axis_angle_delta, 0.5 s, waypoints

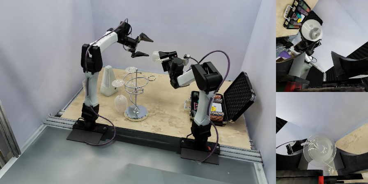R 404 -34 307, 91 33 24, 32 -22 -92, 67. L 381 48 364, 26 -87 -42, 68 -15 72, 88. Camera -829 -173 859, 81 19 -55, 23 -97 0

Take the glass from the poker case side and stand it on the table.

right position: -1.2 0.3 3.2; rotation: 0.46 -0.83 0.31 6.9; gripper: 5.3
left position: 0.0 0.0 0.0; gripper: 8.8
